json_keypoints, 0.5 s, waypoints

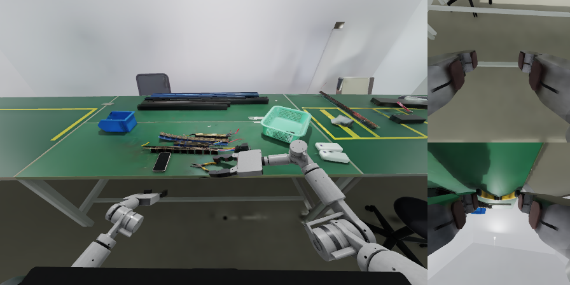R 639 13 22, 18 92 -34, -98 19 0, 101. L 632 408 -252, 67 -2 -75, -1 -100 2, 102. Base. Camera 57 0 683, 77 1 -63, 1 -100 0
{"right": {"points": [618.3, -98.1, 63.8, 698.9, 1.1, 22.2, 580.0, 24.0, 22.6]}, "left": {"points": [551.9, 410.0, -163.0, 631.3, 346.8, -251.4, 632.4, 468.8, -253.5]}, "base": [0.0, 0.0, 0.000]}

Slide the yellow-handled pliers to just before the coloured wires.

{"right": {"points": [617.9, -97.4, 62.6, 684.7, 3.9, 20.9, 595.4, 22.0, 21.4]}, "left": {"points": [552.0, 410.1, -162.9, 631.5, 347.0, -251.4, 632.4, 469.0, -253.4]}}
